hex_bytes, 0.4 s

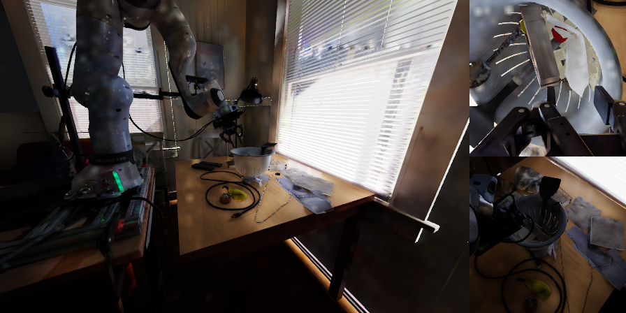R 14 176 860, 41 90 13, -91 41 0, 44. Camera 387, 0 28 96, 100 0 0

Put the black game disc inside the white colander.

8F557B8206C07188B3819
